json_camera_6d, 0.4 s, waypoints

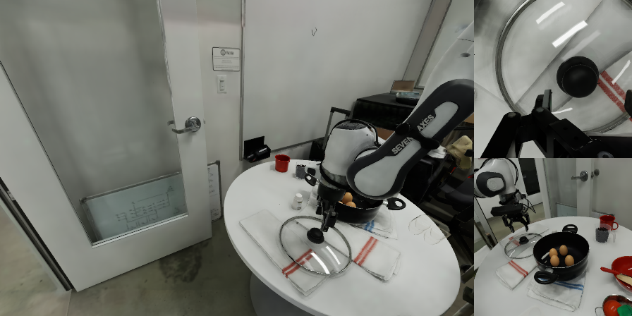R 286 217 650, -1 89 46, -17 45 -87, 72. Camera 602, 2 -88 -47
{"arm": {"position": [0.286, 0.217, 0.650], "rotation": [0.985, 0.089, -0.147, -0.172, 0.454, -0.874], "gripper": 0.072}}

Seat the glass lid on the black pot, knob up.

{"arm": {"position": [0.285, 0.250, 0.669], "rotation": [0.985, 0.094, -0.144, -0.171, 0.456, -0.873], "gripper": 0.072}}
